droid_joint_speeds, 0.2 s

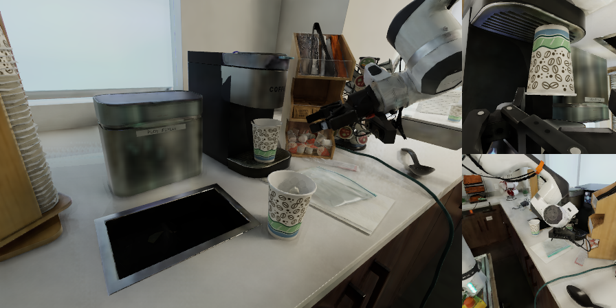R joints 11 5 -27 -133 92 129 -132, 611 -25 158, 64 60 -49, -69 73 -1, 88. Camera 257 490 321, 73 -54 -41, -57 -82 5

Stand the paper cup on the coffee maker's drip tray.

[0.01, -0.02, 0.00, -0.02, 0.03, 0.03, 0.00, 0.00]
